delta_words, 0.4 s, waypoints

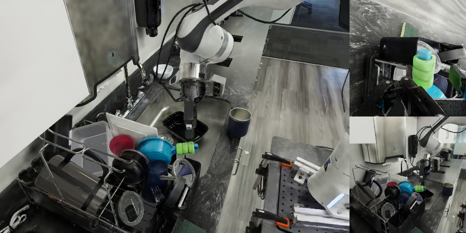R 46 492 505, -6 64 -76, -16 -76 -63, 56. Camera 705, 0 63 77, 100 0 0

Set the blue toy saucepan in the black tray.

R left 3 down 31 near 28 tipaway 1 cw 1 tipleft 1 close 1
